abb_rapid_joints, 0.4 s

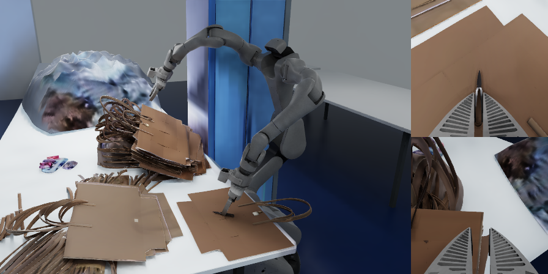R joints 53 24 127 -103 -170 -14 26, 556 -579 361, 35 -48 -81, -25 -88 41, 33. L joints -25 80 139 -101 -66 23 -15, 433 356 27, 25 -27 -93, -64 -76 5, 13. Camera 1016 1682 920, -32 -88 -34, -94 35 0
T_ROB_R: MoveAbsJ [53.5,24.3,126.7,-103.0,-170.4,-14.0,26.4], vmax, fine, tool0;
T_ROB_R: g_MoveTo 33.4;
T_ROB_L: MoveAbsJ [-25.0,80.0,139.2,-100.7,-65.8,23.4,-14.7], vmax, fine, tool0;
T_ROB_L: g_MoveTo 12.8;

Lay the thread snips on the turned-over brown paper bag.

T_ROB_R: g_MoveTo 34.7;
T_ROB_L: MoveAbsJ [-26.8,78.8,142.1,-99.7,-66.8,22.1,-14.7], vmax, fine, tool0;
T_ROB_L: g_MoveTo 0.0;
